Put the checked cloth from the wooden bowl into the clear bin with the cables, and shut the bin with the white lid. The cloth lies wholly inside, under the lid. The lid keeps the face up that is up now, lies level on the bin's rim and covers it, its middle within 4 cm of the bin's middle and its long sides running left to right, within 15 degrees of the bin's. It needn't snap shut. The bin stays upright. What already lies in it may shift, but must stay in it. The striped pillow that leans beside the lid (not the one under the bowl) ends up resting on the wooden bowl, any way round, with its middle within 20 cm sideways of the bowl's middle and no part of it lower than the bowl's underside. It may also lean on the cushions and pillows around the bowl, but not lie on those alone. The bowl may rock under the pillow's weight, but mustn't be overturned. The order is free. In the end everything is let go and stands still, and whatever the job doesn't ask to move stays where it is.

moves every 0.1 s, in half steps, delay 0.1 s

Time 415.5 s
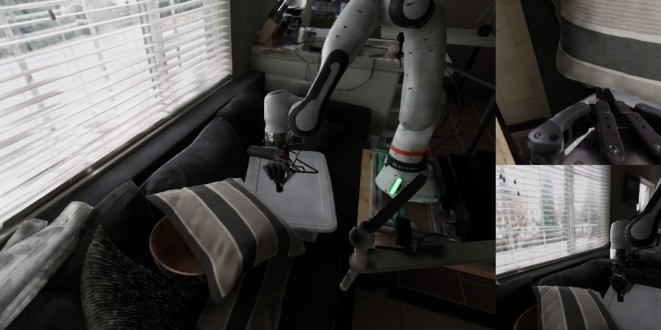C537 R529681445506597475421520558004e606536482

R457522310514432535500
R458530305510432535500
R458538301505432534500
R459542296505432534500
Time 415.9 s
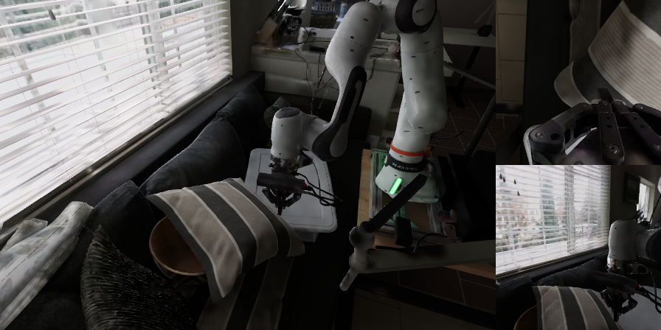C537 R527682418496599487403500526000e600539471

R452548297503434533500
R447554298502436531500
R438562304499438530500
R430570311499440528500
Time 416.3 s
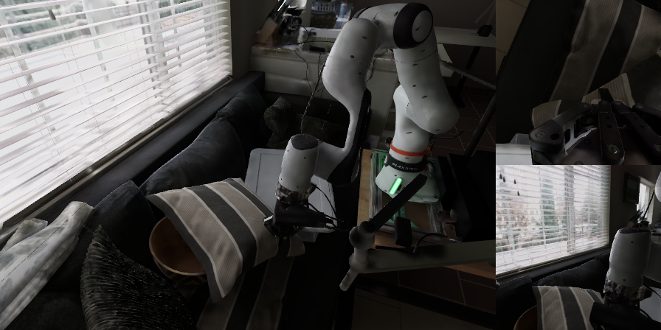C537 R524687391485598489402484490000e593546458

R422578317496444527500
R417586323494444525500e435632395
R415592328492444526500e439644400
R415596330492444526500
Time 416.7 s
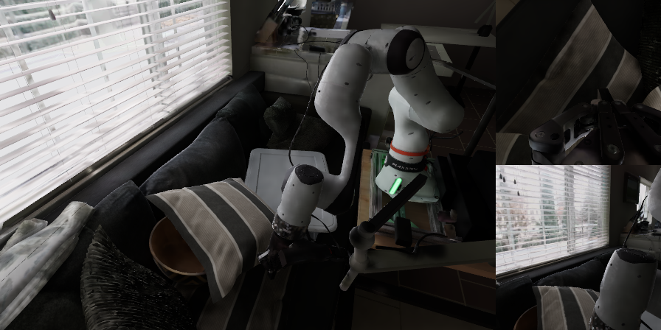C537 R516695367476596485411472463000e585559445

R424608348493452523500
R432616367492458520500
R443622393492468515500
R451624411491474511500
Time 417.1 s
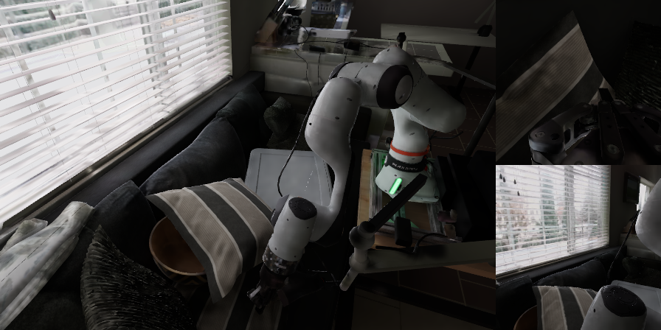C537 R508708350471593479424464445000e579577434

R459602429491482510500
R468580441492486509500
R476548453492490507500
R483526461494492506500
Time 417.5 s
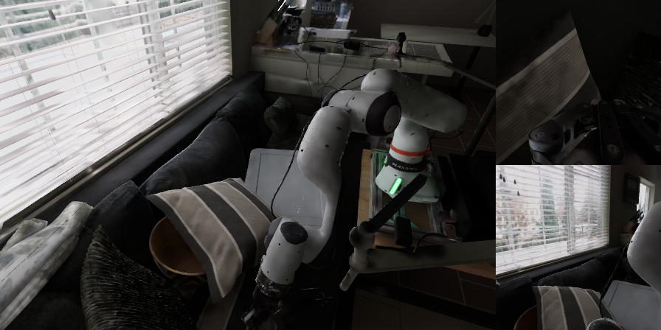C537 R504722343471593476430462440000e576593430

R489512468493494504500
R495508472493494504500
R498508475495494504500
R501510478495494504500
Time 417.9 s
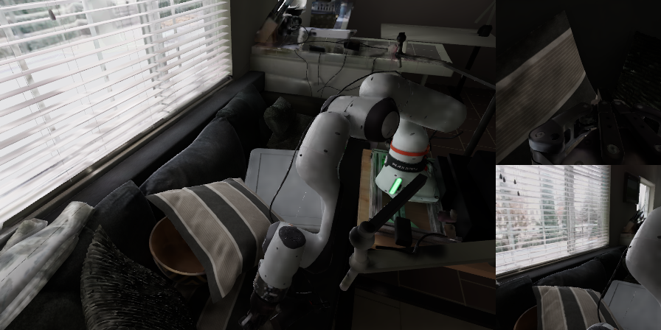C537 R502723342470592475431461440000e576597429

R502510480494496502500
R500510487
R498506494
hold
